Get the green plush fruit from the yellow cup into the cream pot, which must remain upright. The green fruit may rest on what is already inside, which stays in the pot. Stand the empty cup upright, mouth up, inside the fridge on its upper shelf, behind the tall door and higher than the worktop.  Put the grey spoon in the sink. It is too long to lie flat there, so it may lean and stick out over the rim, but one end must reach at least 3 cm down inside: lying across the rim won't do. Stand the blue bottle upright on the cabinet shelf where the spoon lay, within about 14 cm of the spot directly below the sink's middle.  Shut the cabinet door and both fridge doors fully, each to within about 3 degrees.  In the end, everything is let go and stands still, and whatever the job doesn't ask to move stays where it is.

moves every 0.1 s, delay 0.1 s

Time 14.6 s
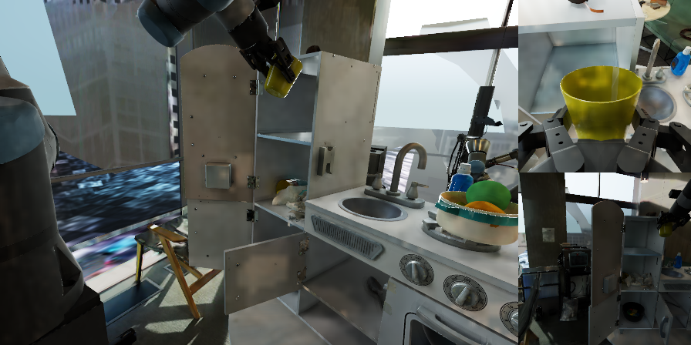C514 R519481413559563550560508420065

R531515543506495489490
R527518542506495489490
R523522540507495489490
R518525538507495489490
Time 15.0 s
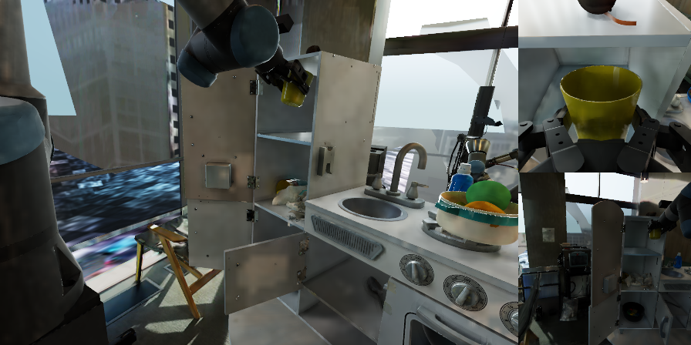C514 R530486428564550558565505424065

R514527535506495490490
R510528531505495491490
R506528527505496491490
R503526522505496492490
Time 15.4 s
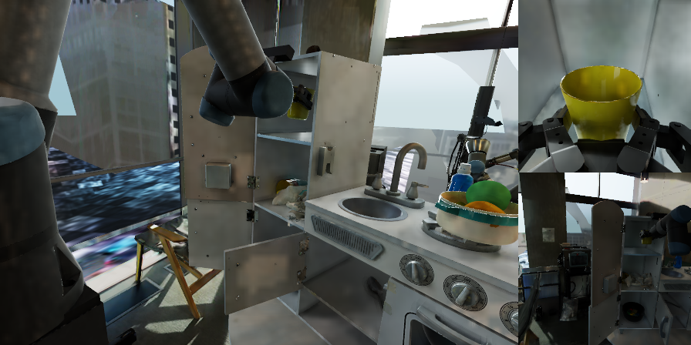C514 R534496440565538566570503429065

R501524518505497493490
R500520513504497495490
R499516510503498496490
R499510506501499497490
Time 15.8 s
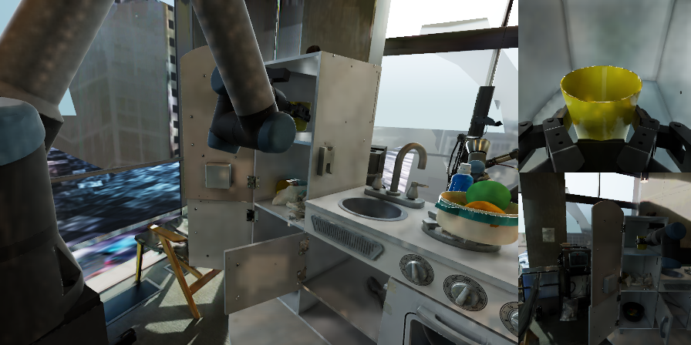C514 R534504445566528570573501431065

R499505503
hold
hold
hold
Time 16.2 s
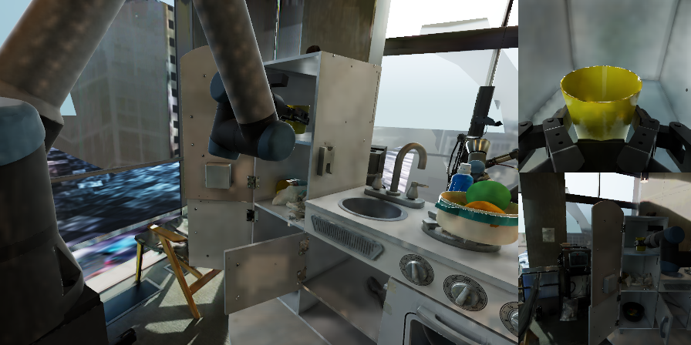C514 R534506446566526571573500432065

hold
R501502501
R501502501
R500503500
R500502500
R500503500
R500503500
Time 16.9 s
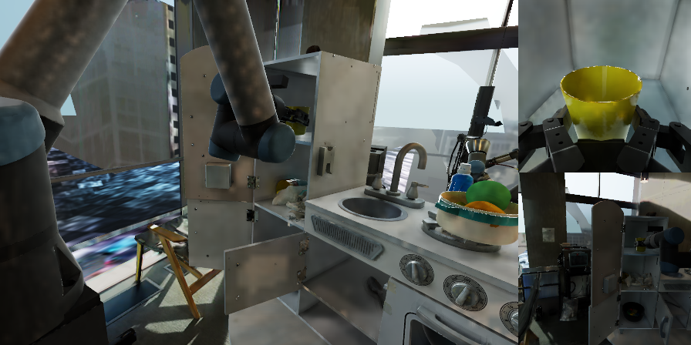C514 R534506447566526571573500432065

R500503500
R500503500
R500504500
R500503500
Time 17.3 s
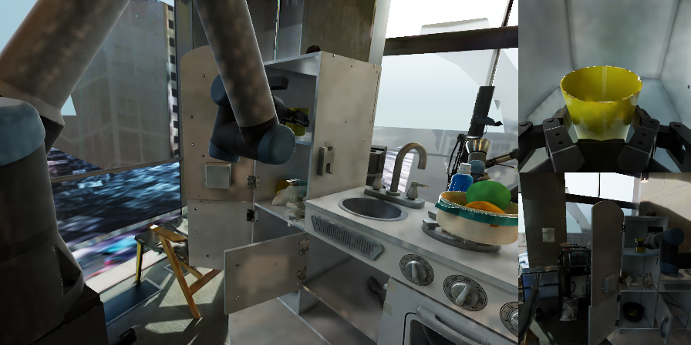C514 R534507447566526571573500432065

R500502500500500500519
R500501500500500500519
R500501500500500500519
R500501500500500500513
